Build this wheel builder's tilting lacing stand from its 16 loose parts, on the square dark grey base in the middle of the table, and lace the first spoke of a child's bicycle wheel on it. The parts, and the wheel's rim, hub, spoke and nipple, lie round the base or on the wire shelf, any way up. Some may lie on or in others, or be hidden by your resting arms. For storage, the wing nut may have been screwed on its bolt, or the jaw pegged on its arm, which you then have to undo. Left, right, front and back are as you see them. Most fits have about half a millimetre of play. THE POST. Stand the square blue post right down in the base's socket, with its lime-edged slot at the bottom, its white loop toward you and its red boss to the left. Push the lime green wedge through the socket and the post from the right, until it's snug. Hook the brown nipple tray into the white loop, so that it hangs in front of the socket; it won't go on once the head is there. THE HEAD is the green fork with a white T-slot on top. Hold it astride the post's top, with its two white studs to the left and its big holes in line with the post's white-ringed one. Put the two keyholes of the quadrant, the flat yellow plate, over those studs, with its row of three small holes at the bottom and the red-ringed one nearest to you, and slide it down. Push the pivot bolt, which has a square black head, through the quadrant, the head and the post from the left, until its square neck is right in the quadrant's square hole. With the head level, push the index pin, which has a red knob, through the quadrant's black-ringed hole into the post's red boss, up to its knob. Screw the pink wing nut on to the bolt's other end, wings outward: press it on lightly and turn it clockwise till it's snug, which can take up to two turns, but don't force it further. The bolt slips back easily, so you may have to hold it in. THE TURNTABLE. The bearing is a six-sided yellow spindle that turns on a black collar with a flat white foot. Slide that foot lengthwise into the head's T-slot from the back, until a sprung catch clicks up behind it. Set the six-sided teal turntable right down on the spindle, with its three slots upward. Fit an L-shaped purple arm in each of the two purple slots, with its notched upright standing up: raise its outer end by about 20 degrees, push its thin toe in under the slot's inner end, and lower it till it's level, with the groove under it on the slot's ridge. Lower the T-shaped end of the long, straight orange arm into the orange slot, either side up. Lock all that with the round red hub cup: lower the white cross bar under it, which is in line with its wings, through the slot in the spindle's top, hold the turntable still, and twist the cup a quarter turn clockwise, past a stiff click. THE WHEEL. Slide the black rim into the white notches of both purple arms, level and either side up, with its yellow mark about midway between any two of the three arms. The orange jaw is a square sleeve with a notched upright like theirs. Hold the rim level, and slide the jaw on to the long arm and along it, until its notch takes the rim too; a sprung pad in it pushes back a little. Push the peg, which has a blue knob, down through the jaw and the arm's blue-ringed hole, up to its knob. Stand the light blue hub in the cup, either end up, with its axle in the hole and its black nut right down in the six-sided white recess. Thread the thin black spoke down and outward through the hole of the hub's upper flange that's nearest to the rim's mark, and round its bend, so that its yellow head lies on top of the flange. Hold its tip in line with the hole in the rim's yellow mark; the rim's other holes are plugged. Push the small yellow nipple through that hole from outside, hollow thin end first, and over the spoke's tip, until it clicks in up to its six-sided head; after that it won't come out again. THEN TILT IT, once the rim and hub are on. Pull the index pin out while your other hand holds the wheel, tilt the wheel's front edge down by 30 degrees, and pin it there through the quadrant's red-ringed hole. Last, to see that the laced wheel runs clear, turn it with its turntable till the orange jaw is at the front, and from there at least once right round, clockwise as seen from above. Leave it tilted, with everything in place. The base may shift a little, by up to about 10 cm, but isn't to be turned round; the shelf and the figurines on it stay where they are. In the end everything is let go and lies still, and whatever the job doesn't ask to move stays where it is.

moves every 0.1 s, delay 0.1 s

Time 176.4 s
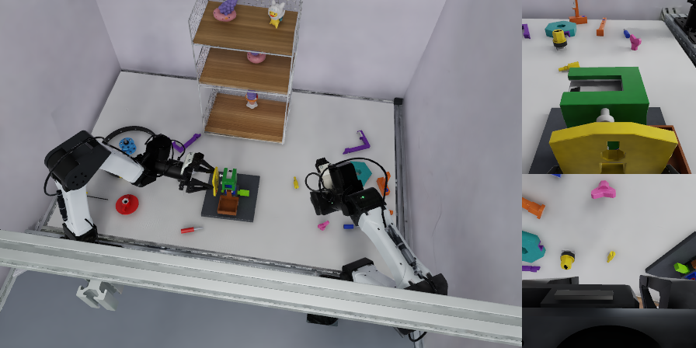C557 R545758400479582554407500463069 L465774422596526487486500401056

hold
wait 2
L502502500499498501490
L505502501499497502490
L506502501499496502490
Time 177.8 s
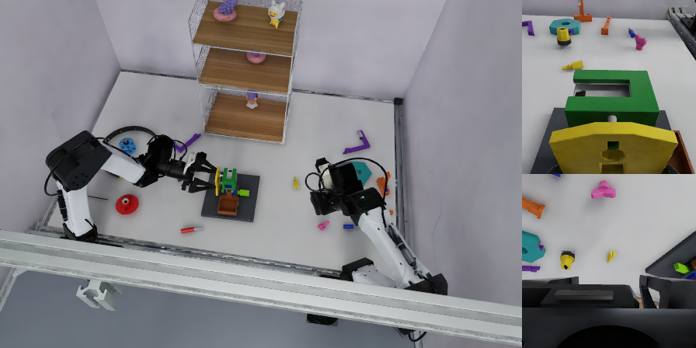C557 R545758400479582554407500463069 L467774423595528489489498401056

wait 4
L501497499
L501496499500502499490
L501496499
L501496500
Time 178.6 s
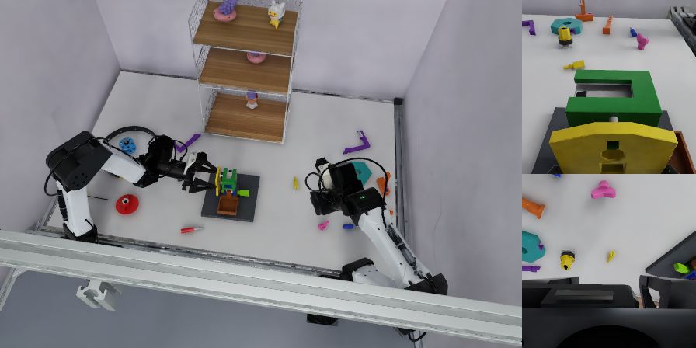C557 R545758400479582554407500463069 L467774423596528490490499401056

L500498499
L500499498
L500499498
L499499498
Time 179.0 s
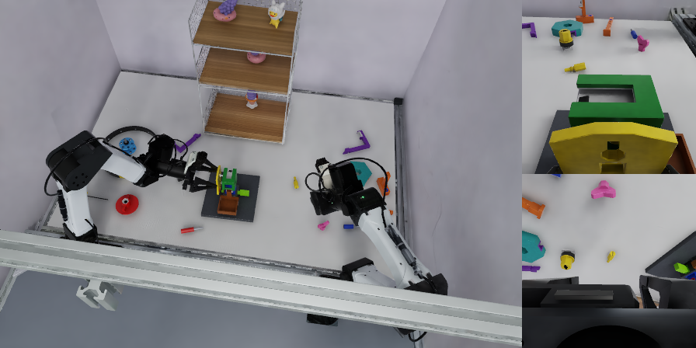C557 R545758400479582554407500463069 L468773423596527490489499401056

hold
hold
hold
hold
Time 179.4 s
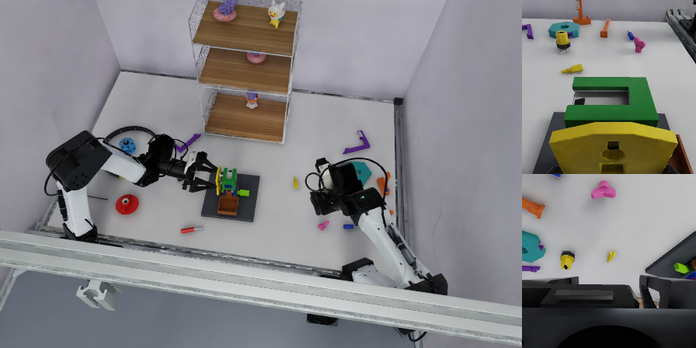C557 R545758400479582554407500463069 L468773423596527488488499401056

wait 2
L501500501501499500490
L501500502
L502500502
L503500503
L505500502
L505500502
L505501502
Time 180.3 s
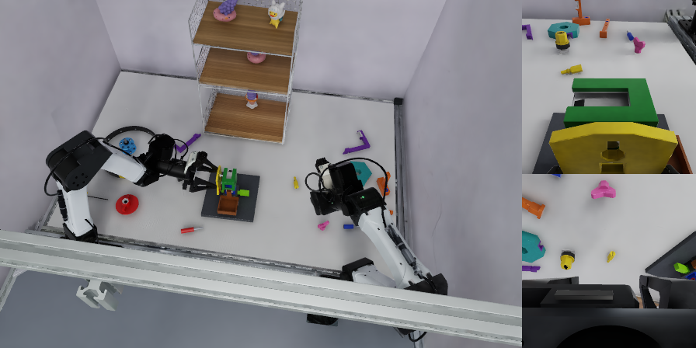C557 R545758400479582554407500463069 L468773423596527488488499401056

L505502502
L505502502
L504502502
L504502502
L504502502
L504502502
L504502502
L504501501
L504501501
L501501501
L498502501
L497502500
L495502501
L492502502
L492502502
L492502502
L493502501
L493502500
L493502500
L493502500
L493501500
L494500501
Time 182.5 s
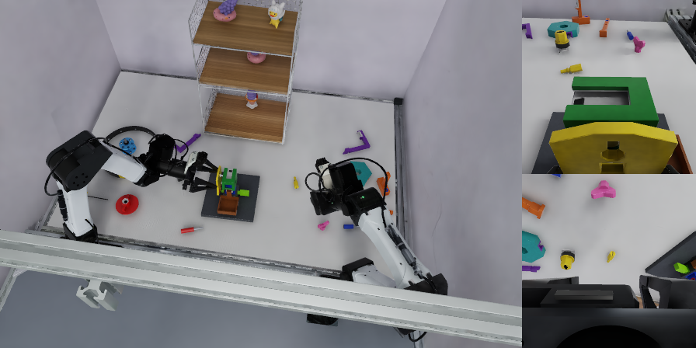C557 R545758400479582554407500463069 L467774423595527488488498401056

L497497501
L499495501
L500495499
L500497499
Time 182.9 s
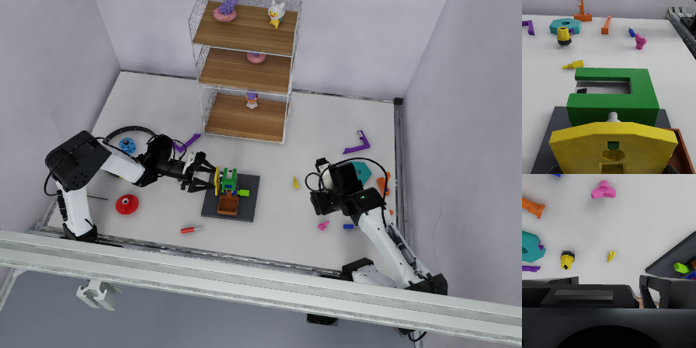C557 R545758400479582554407500463069 L466774423595528489489499401056

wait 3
L503500500
L505499500
L505499500
L505499500
L505499500
L505499500
L504499501
L504499501
L503500501
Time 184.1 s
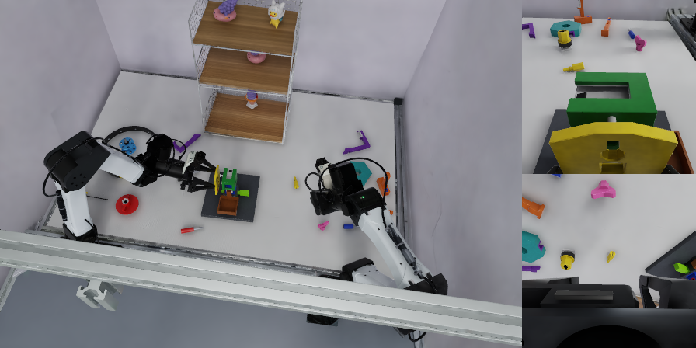C557 R545758400479582554407500463069 L466773423596527489489500401056

L503500501
L501502501
L501502502
L500503501
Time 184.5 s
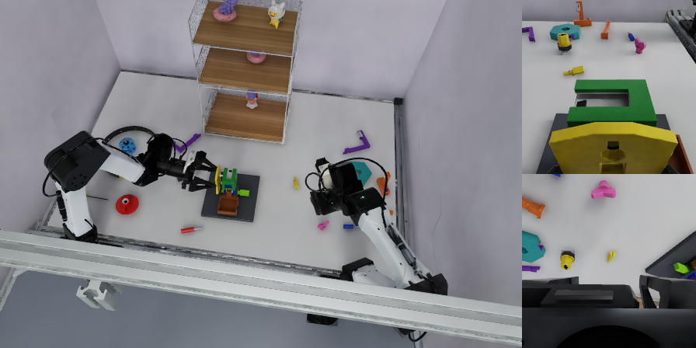C557 R545758400479582554407500463069 L467772423596527489488501401056

L500503501
L500503501
L500502500
hold
hold
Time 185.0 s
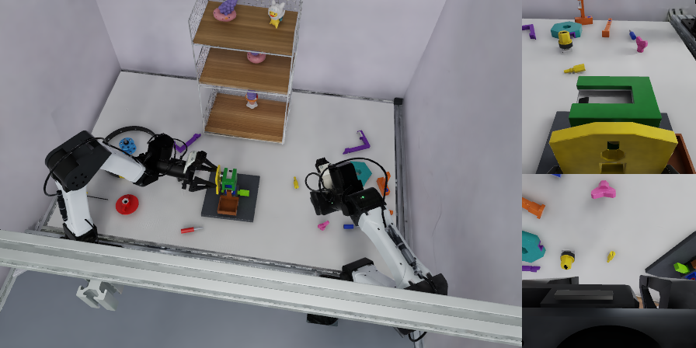C557 R545758400479582554407500463069 L467773423596527489489500401056

hold
L500500499501501500490
L500500498
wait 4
L501500499
L502500499
L503500499
L504499500
L504500501
L504501501
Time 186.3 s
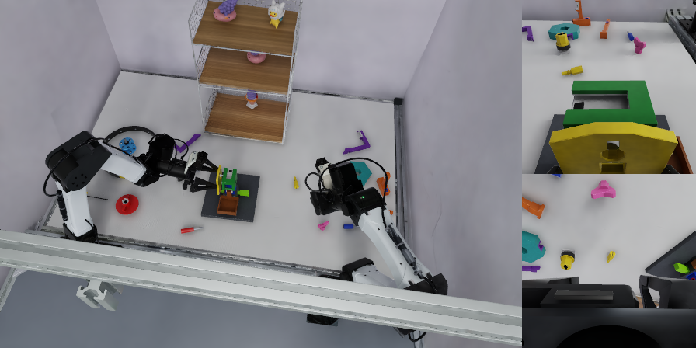C557 R545758400479582554407500463069 L468773423596527488488500401056

L505501500
L505501500
L505501500
L505501500
L505501500
L504501500
L504501500
L504501500
L504501500
L504501500
L501501500
L499502500499501501490
L498502500
L495503501
L492503502
L492503502
L493503500
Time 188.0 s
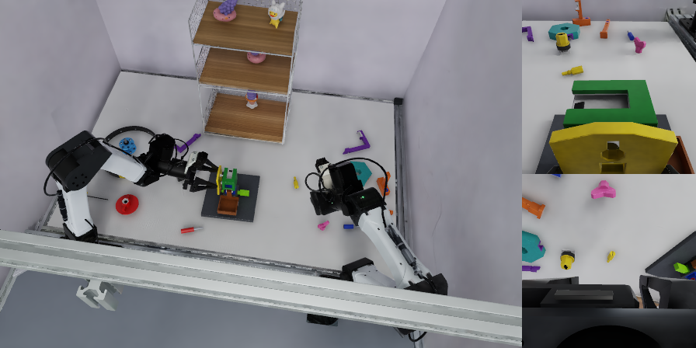C557 R545758400479582554407500463069 L468773423596527488488501401056

L493502500
L493502500
L494501500
L494501500
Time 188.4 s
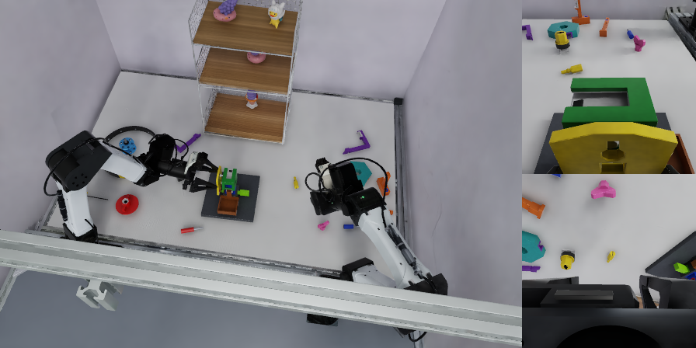C557 R545758400479582554407500463069 L468773423595528488487501401056

L494501500
L496501500
L497500499
L498500498
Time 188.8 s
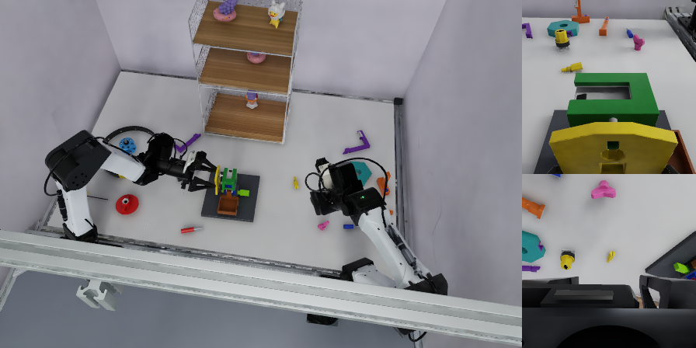C557 R545758400479582554407500463069 L467773423595528487487500401056

L499500498
hold
hold
L501501499501498500490
L503502499501497499490
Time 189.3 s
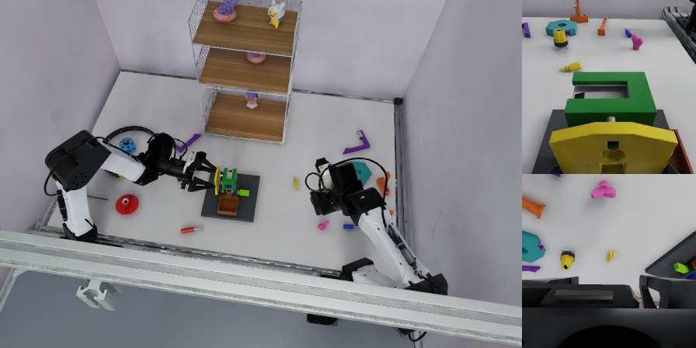C557 R545758400479582554407500463069 L467774423595528487486499401056

L503501500501497499490
L504498502502497498490
L504498503501497498490
L504499503
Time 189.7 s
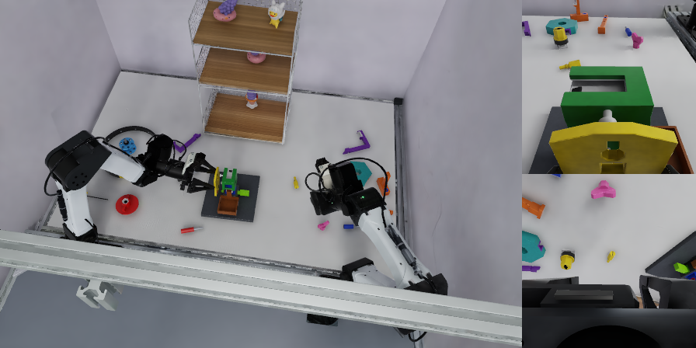C557 R545758400479582554407500463069 L466774422595528487487500401056

L504499502
L503500502
L503502500
L501503500
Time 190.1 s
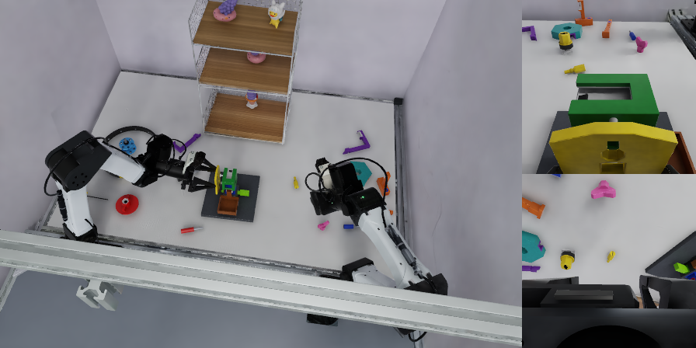C557 R545758400479582554407500463069 L467773423596526490489501401056

L501504500
L500504500
L500503499
L500502499
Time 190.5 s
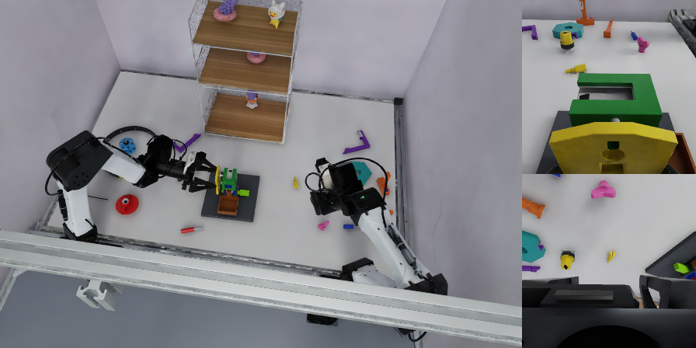C557 R545758400479582554407500463069 L467774423596526490490500401056

hold
hold
L500501499500501501490
L501501498500502501490
L500501498
L501501498
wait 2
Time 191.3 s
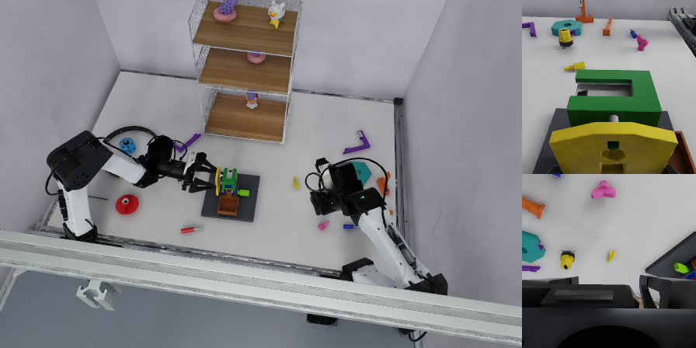C557 R545758400479582554407500463069 L467774423596527490490499401056

hold
L501497500
L501496500
L501496501
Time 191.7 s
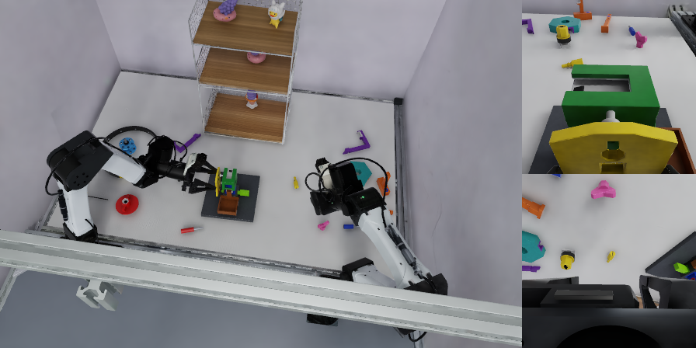C557 R545758400479582554407500463069 L467775423595528489489499401056

L501496501
L501497501
hold
hold
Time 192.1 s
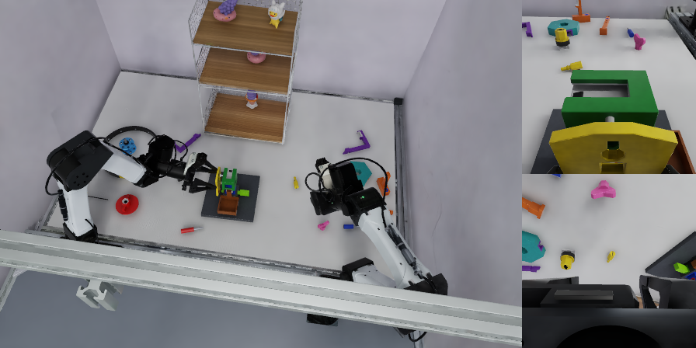C557 R545758400479582554407500463069 L467774423595527488488500401056

hold
L501499501
L502499501
L504499500
L504500500
L505501499
L505502499
L504502500
